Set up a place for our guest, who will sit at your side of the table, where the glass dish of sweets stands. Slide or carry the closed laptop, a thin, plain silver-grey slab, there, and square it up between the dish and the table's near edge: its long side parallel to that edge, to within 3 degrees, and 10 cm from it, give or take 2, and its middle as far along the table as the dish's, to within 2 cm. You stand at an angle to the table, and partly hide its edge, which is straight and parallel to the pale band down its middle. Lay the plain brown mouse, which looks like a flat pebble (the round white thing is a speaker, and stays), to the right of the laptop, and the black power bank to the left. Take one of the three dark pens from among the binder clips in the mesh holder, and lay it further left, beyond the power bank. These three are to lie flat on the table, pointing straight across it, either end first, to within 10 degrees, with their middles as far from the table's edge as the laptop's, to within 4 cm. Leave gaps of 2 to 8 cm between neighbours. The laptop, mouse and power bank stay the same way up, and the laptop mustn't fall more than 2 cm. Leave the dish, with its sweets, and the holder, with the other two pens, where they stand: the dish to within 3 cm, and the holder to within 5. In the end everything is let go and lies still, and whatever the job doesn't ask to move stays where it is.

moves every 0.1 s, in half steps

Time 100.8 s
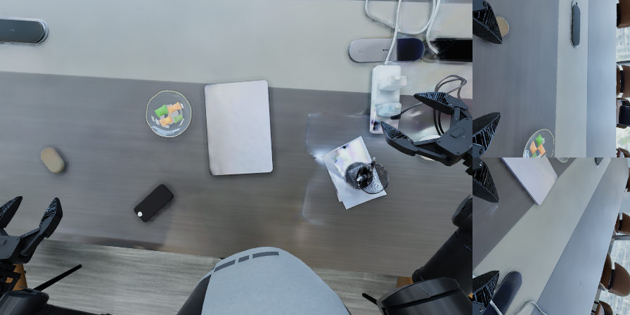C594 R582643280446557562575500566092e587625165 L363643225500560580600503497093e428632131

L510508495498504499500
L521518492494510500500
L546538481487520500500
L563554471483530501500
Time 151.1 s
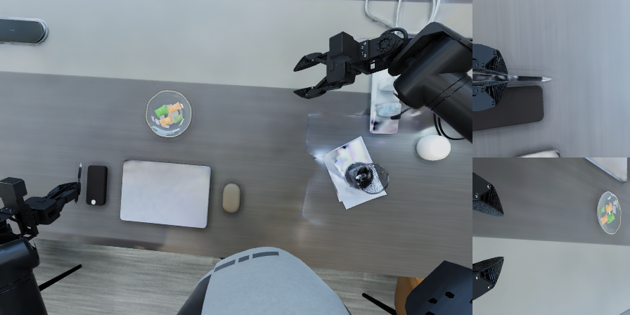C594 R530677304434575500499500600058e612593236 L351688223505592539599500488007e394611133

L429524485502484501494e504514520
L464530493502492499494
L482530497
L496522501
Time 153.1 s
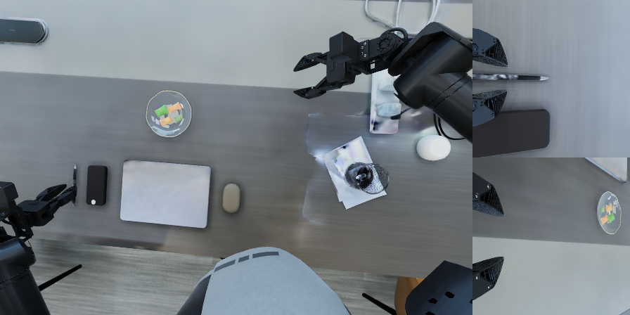C594 R530677304434575500499500600058e612593236 L344690221503591540600499493033e394611135

L495410484
L495398484
L495400484
L495426488
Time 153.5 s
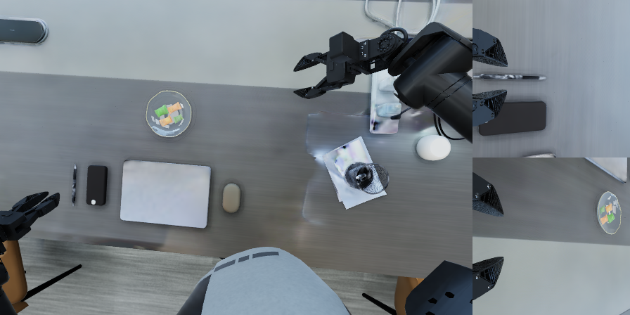C594 R530677304434575500499500600059e612593236 L344672218503591541600499494033e391605130

L495448494
L501476496
L499492498
hold
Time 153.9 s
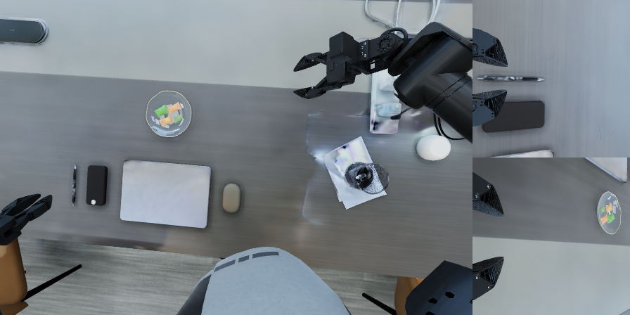C594 R530677304434575500499500600059e612593236 L343667217503591541600500493033e390603129

hold
hold
hold
hold
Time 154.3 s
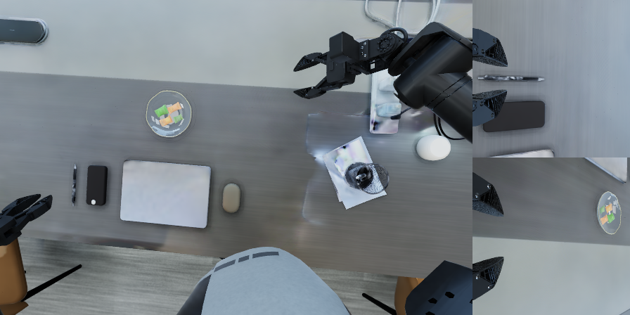C594 R530677304434575500499500600059e612593236 L343667217503591541600500493033e390603129

hold
hold
hold
hold
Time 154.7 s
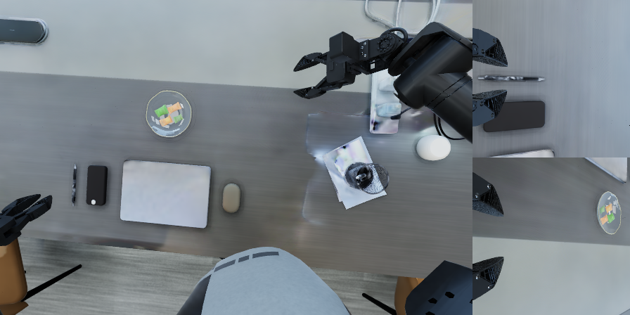C594 R530677304434575500499500600059e612593236 L343667217503591541600500493033e390603129

hold
hold
hold
hold
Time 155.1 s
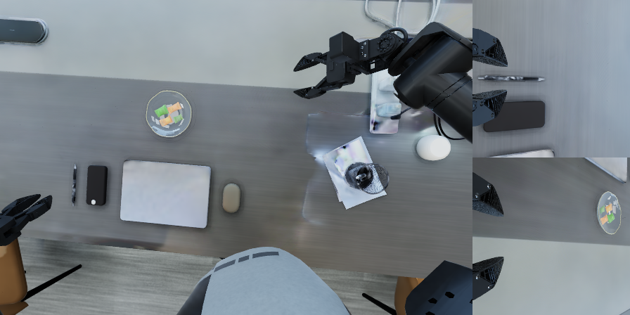C594 R530677304434575500499500600059e612593236 L343667217503591541600500493033e390603129

done
